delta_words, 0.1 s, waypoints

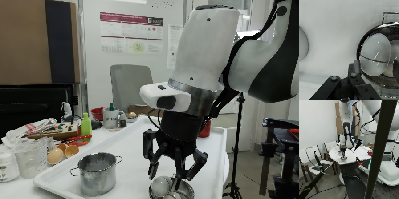R 30 234 344, -22 97 11, 87 25 -42, 46. Camera 309, 0 17 99, 100 0 0

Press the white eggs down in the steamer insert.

R left 7 down 13 near 2 cw 1 tipleft 1 close 1
